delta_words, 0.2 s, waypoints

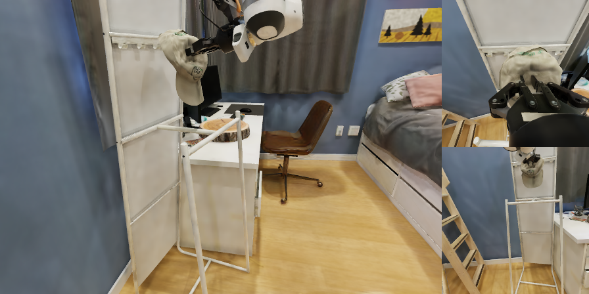R -96 -10 788, -88 26 40, 42 3 91, 26. Camera 519, -1 39 92, 100 2 0

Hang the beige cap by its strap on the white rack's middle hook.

R left 20 down 6 away 18 tipaway 1 tipleft 1 close 26
